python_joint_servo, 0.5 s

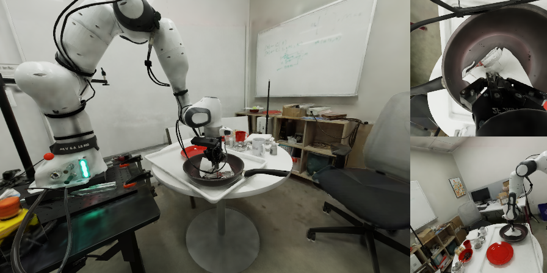R joints -15 39 -1 -126 -3 166 -31, 517 -142 50, 1 -3 -100, -32 95 -3, 10. Camera 110 -711 415, 51 82 -28, 84 -54 -5
arm.servo_j([-0.261, 0.678, -0.009, -2.196, -0.048, 2.894, -0.549])
arm.gripper.move(0.010)

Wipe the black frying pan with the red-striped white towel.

arm.servo_j([-0.220, 0.667, 0.014, -2.261, -0.032, 2.928, -0.515])
arm.gripper.move(0.000)
